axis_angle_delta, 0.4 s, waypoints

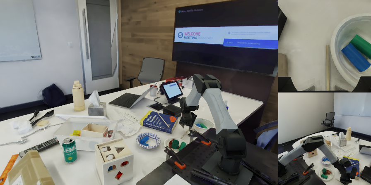R 372 -368 22, 13 -61 -78, -98 -18 -2, 42. Camera -100 571 642, 67 -65 -34, -69 -72 3

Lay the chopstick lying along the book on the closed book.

position: -1.2 1.2 -3.0; rotation: 0.62 0.79 0.00 4.2; gripper: 4.2
